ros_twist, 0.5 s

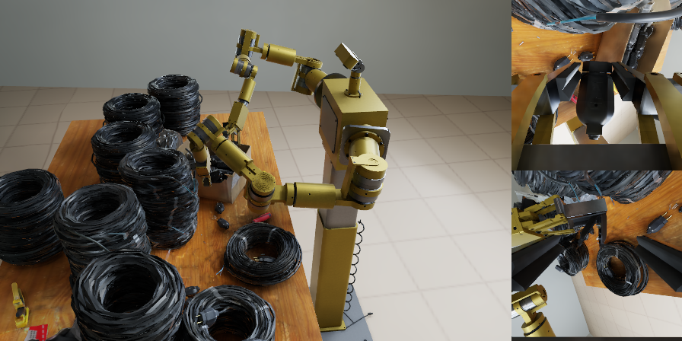R 456 31 350, 37 62 -69, -33 -61 -73, 91. L 523 74 283, -8 -58 -81, -6 -81 59, 43. Camera 492 1559 1326, -9 -82 -56, -99 11 0

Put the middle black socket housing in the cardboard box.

right_twist: {linear: {x: 0.000, y: 0.000, z: 0.000}, angular: {x: 0.00, y: 0.00, z: 0.00}}
right_gripper: {position: 0.091}
left_twist: {linear: {x: -0.055, y: -0.106, z: 0.099}, angular: {x: -0.13, y: 0.05, z: -0.02}}
left_gripper: {position: 0.031}
